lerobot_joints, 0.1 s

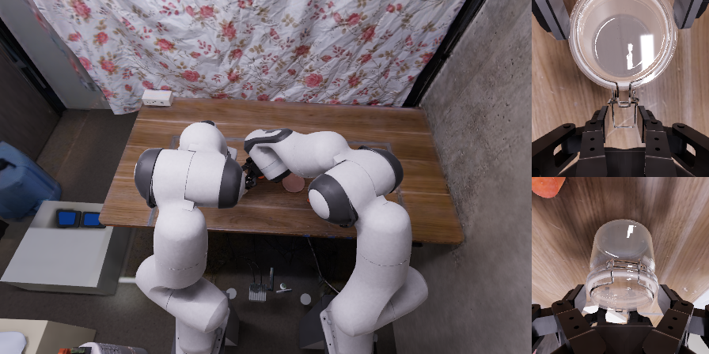R joints 25 27 9 -119 75 150 12, 498 151 91, 3 65 -76, -100 2 -2, 73. L joints -29 19 26 -135 -24 150 69, 506 239 59, -1 -6 -100, -99 11 0, 30. Camera -146 45 1141, 53 0 -85, 4 -100 2
{"right_j1.pos": 25.3, "right_j2.pos": 26.7, "right_j3.pos": 8.6, "right_j4.pos": -119.4, "right_j5.pos": 75.3, "right_j6.pos": 150.3, "right_j7.pos": 11.7, "right_grip.pos": 86, "left_j1.pos": -28.8, "left_j2.pos": 19.0, "left_j3.pos": 26.5, "left_j4.pos": -134.9, "left_j5.pos": -23.7, "left_j6.pos": 149.6, "left_j7.pos": 68.6, "left_grip.pos": 35}

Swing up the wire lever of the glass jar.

{"right_j1.pos": 25.6, "right_j2.pos": 28.9, "right_j3.pos": 9.0, "right_j4.pos": -117.8, "right_j5.pos": 74.3, "right_j6.pos": 150.0, "right_j7.pos": 13.2, "right_grip.pos": 39, "left_j1.pos": -30.2, "left_j2.pos": 18.4, "left_j3.pos": 27.7, "left_j4.pos": -135.3, "left_j5.pos": -21.6, "left_j6.pos": 149.5, "left_j7.pos": 67.1, "left_grip.pos": 62}
